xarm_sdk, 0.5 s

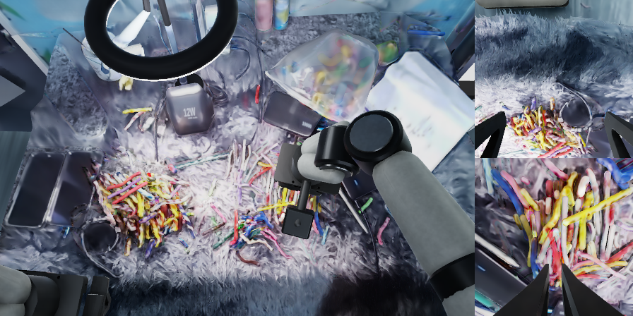R 525 -161 62, 8 -4 -100, 22 98 -2, 11. L 306 174 154, 3 -2 -100, 2 100 -2, 89. Camera 310 -79 683, 38 6 -92, 5 -100 -5
right.set_servo_cartesian([525.4, -161.1, 61.9, -178.9, 5.0, 167.5])
right.set_gripper_position(100)
left.set_servo_cartesian([306.4, 174.0, 153.6, -178.9, 1.8, 178.6])
left.set_gripper_position(844)

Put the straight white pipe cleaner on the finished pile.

right.set_servo_cartesian([520.2, -151.3, 43.8, -179.3, 4.5, 169.0])
right.set_gripper_position(93)
left.set_servo_cartesian([304.5, 172.9, 151.8, -178.9, 1.8, 178.6])
